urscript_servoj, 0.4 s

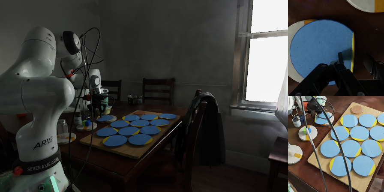R joints 57 45 -15 -89 14 132 -4, 498 497 32, 0 0 -100, -67 75 0, 42. Camera -123 -622 437, 69 69 -21, 70 -71 -4
servoj([0.9975, 0.7874, -0.2606, -1.5497, 0.2528, 2.3121, -0.0739])
rq_move(134)

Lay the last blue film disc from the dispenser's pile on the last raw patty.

servoj([1.0001, 0.7829, -0.2611, -1.5550, 0.2520, 2.3129, -0.0787])
rq_move(250)
